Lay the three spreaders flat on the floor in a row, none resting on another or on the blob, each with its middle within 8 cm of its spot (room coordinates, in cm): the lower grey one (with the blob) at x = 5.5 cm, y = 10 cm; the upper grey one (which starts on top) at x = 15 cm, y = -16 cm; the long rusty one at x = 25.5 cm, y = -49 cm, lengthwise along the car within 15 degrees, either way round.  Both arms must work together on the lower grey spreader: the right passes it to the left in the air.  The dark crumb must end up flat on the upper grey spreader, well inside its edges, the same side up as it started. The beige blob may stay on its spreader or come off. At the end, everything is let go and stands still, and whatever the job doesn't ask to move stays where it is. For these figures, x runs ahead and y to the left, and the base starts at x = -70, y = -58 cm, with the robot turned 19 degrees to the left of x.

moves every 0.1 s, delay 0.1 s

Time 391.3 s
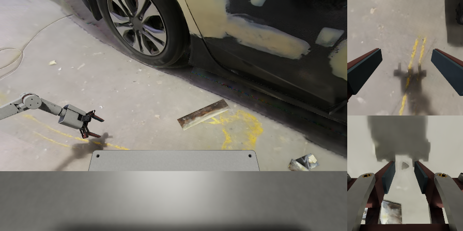C561 R702735259499600500434500425034e687582211 L412693337550587500500501400078e326599266 E500561

R500503499
R500504500
R500504500
R500504500
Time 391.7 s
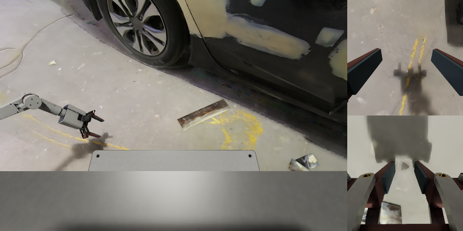C561 R702736259499600500434500425034e686583211 L412693337550587500500501400078e326599266 E500561

R500504499
R500503499
R500504500
R500504500
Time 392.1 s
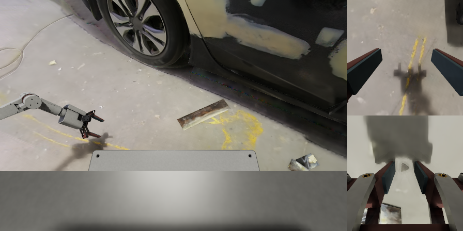C561 R702737259500600500434500425034e686584212 L412693337550587500500501400078e326599266 E500561

R499503500
R500503500
R500505500
R500500500
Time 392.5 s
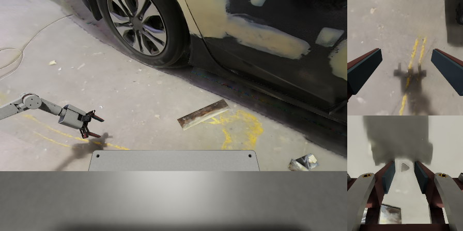C561 R702738259499600500434499425034e686585212 L412693337550587500500501400078e326599266 E500561

R500500500500500500500
R498500502
hold
hold
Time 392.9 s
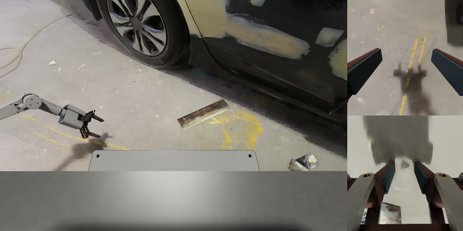C561 R701738260499600500434499425034e686585212 L412693337550587500500501400078e326599266 E500561

hold
R500501500500500500465
R500501499500500500465
R500501499500500500476
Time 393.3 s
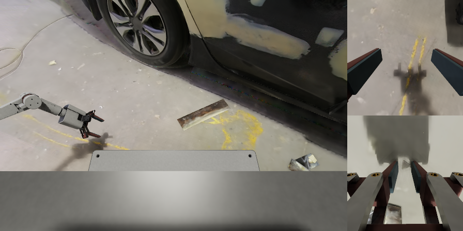C561 R702737260499600501434500425014e686585212 L412693337550587500500501400078e326599266 E500561

R500501500500500500486
R499501500500500500486
R499501500500500500486
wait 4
R499496502
R497492503
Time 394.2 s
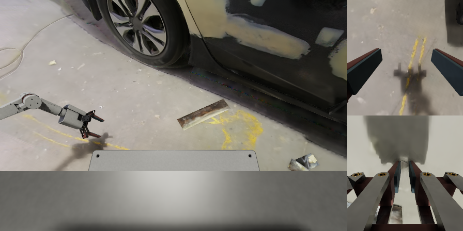C561 R701737260499600501434500425014e686585212 L412693337550587500500501400078e326599266 E500561

R492487513
R487484521
R480490535
R474497543500501500490
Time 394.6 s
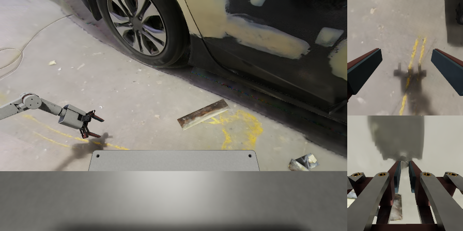C561 R696732267499600499434499425014e687584214 L412693337550587500500501400078e326599266 E500561

R470500549
R470500550
R475500543
R479500536
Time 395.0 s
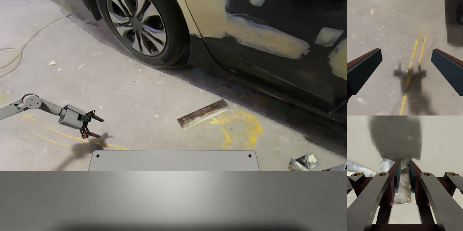C561 R685732286499600499433499425014e685592220 L412693337550587501500501400078e326599266 E500561

R486500523501500499490
R491500515
R496501507
R498501502
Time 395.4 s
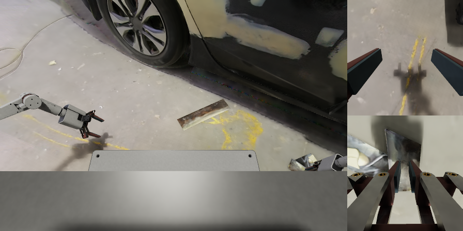C561 R680732292500600500433500425014e683596224 L412693337550587500500501400078e326599266 E500561

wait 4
R500502501
R499503502500501500490
R499503502
R499503502
